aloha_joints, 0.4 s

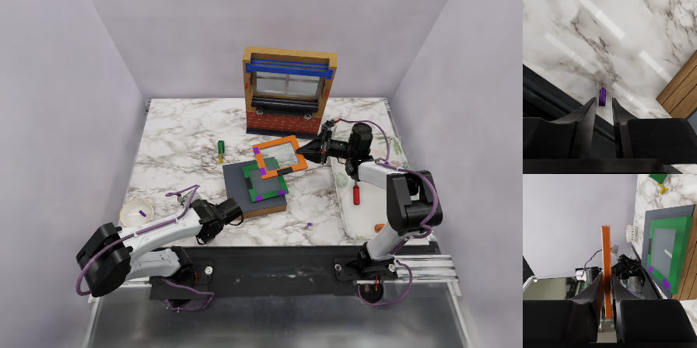R joints 7 96 47 39 -67 81, 337 -93 210, 27 96 -7, -2 -7 -100, 10. L joints -53 65 33 -59 -28 -95, 129 219 36, 36 30 -88, 66 -75 1, 22. Camera -167 47 949, 50 -1 -87, -2 -100 0
[-0.927, 1.138, 0.580, -1.034, -0.491, -1.652, 0.27, 0.116, 1.678, 0.825, 0.679, -1.176, 1.406, 0.12]

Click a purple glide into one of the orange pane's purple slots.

[-0.902, 1.135, 0.524, -0.965, -0.490, -1.594, 0.26, 0.116, 1.678, 0.825, 0.679, -1.176, 1.406, 0.00]
